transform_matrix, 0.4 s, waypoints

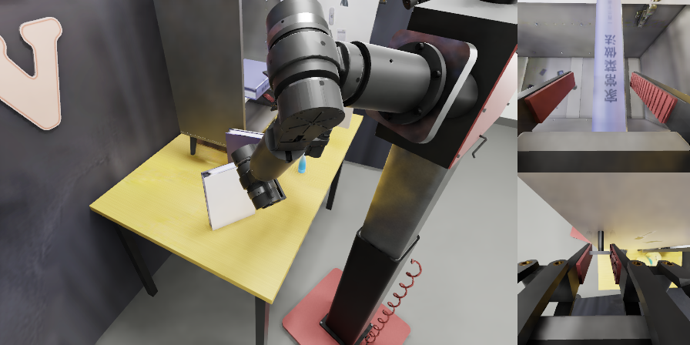R 380 -342 566, -11 32 -94, 95 33 0, 29. L 564 -13 363, 97 -22 1, 1 -1 -100, 85. Camera -227 733 855, 56 -51 -66, -67 -74 0
right matrix: -0.307 0.945 -0.112 0.380 0.888 0.326 0.324 -0.342 0.343 0.000 -0.939 0.566; gripper: 0.029
left matrix: -0.222 0.005 0.975 0.564 -0.975 -0.006 -0.222 -0.013 0.004 -1.000 0.006 0.363; gripper: 0.085

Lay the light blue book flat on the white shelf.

right matrix: -0.308 0.945 -0.112 0.380 0.887 0.328 0.325 -0.341 0.343 0.000 -0.939 0.566; gripper: 0.018
left matrix: -0.227 -0.005 0.974 0.549 -0.974 -0.004 -0.227 -0.054 0.005 -1.000 -0.004 0.389; gripper: 0.086
